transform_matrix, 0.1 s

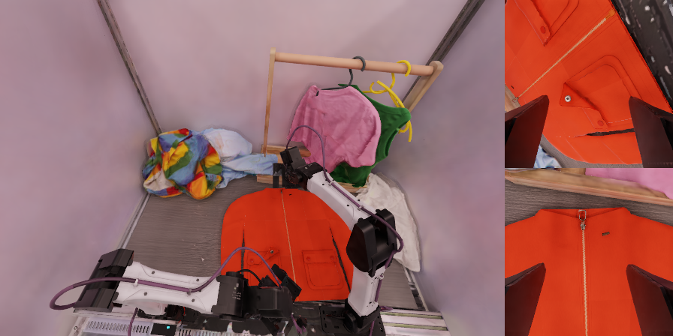R 449 -98 143, 62 4 -79, 7 -100 1, 89. L 63 -47 125, 23 -60 -77, -70 45 -55, 89. Camera -63 31 832, 65 3 -76, 6 -100 1
right matrix: 0.783 0.072 0.618 0.449 0.061 -0.997 0.039 -0.098 0.619 0.008 -0.785 0.143; gripper: 0.089
left matrix: -0.678 -0.700 0.225 0.063 -0.663 0.450 -0.598 -0.047 0.317 -0.555 -0.769 0.125; gripper: 0.089

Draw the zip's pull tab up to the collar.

done
